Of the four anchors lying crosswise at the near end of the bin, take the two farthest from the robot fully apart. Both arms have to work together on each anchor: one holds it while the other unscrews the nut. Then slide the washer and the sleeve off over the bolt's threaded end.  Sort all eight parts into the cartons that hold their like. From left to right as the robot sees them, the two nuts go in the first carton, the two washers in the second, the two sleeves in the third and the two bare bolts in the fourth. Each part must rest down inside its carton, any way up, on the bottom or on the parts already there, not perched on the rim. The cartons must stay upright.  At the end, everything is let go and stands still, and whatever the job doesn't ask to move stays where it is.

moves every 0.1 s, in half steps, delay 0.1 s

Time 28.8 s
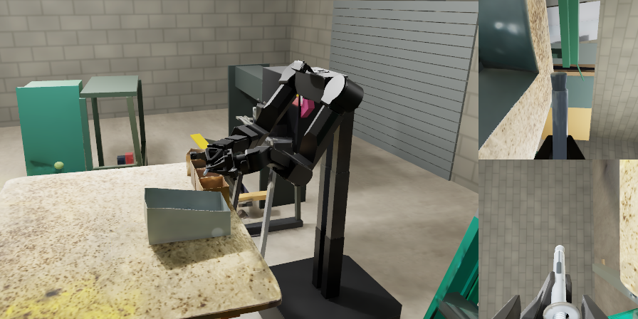C519 R471638626480499402501600499041e508643745 L469640622402520500480402501009e564666669

R497510501
R497516503
R496516505
R496516505
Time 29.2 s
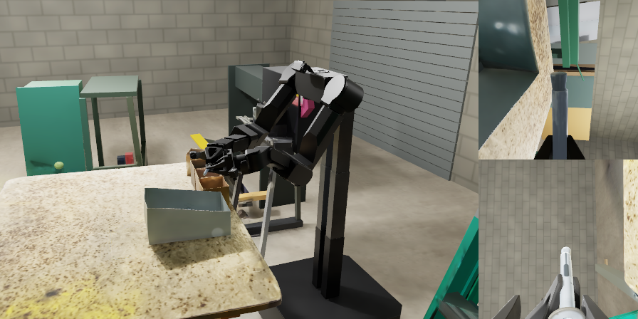C519 R471637625481499402501600499041e508642745 L469640622402520500480402501009e564666669

R499512504
R499508504
R497506503
R497506503
R497506503
R497504503
R497504503
R499504504
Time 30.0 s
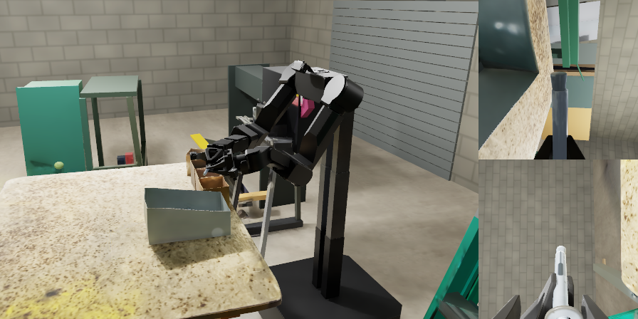C519 R471638625481500402501600500041e508642745 L469640622402520500480402501009e564666669

hold
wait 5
R502504501
R501508503
R499506502
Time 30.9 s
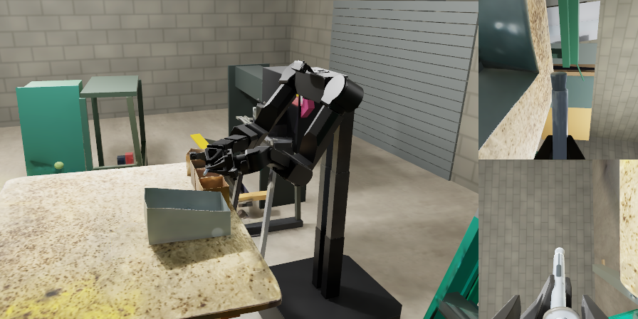C519 R471638626481500402500600500041e507642745 L469640622402520500480402501009e564666669

R499506502
R499506502
R499508502
R499506502501502498460
R499508502501502498460
